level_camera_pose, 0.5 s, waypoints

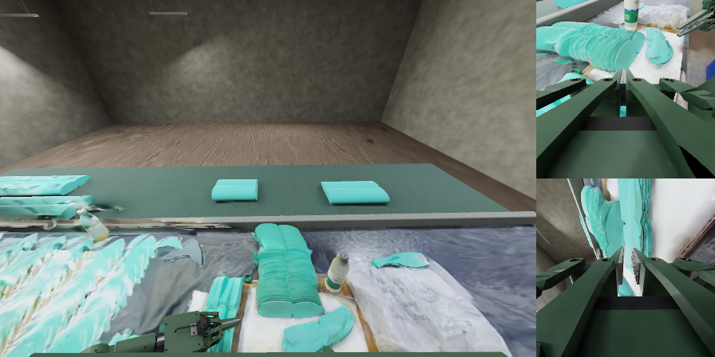R 182 727 136, -51 48 72, 7 85 -52, 12. L -109 701 211, 73 58 36, 44 0 -90, 0. Base. Camera 799, 0 56 83, 100 0 0
R545682284449548572507585448012 L473675303573558536544500410000 B500500500

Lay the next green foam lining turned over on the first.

R546669282450548572506585447045
